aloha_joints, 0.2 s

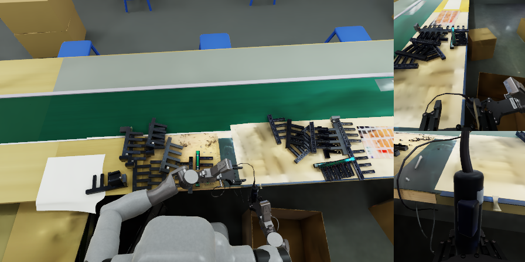R joints -40 18 11 -85 13 -21 17, 294 -352 -41, 90 14 -41, 16 -99 2, 36. L joints -42 12 73 -90 -36 23 -16, 349 -256 202, 10 -93 -35, -99 -11 -1, 52. Camera 35 -49 1203, 48 -1 -87, -6 -100 -2
[-0.735, 0.202, 1.272, -1.579, -0.630, 0.402, -0.273, 0.74, -0.691, 0.316, 0.192, -1.475, 0.231, -0.362, 0.291, 0.51]

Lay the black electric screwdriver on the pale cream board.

[-0.721, 0.321, 1.253, -1.688, -0.652, 0.419, -0.291, 0.81, -0.776, 0.384, 0.236, -1.633, 0.218, -0.222, 0.297, 0.00]
